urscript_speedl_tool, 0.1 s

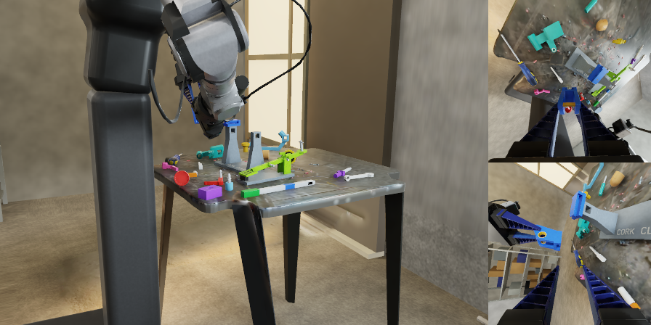R -124 180 1308, -18 36 92, 44 86 -25, 45. L -143 125 1432, 27 94 -23, 90 -33 -27, 36. Camera 325, 0 22 98, 100 0 0

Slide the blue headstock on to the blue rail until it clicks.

speedl(in_tool([0.000, 0.000, 0.000, 0.00, 0.00, 0.00]), a=5) # right
rq_move(144) # right
speedl(in_tool([0.016, 0.011, -0.023, 0.31, 0.06, 0.64]), a=5) # left
rq_move(255) # left
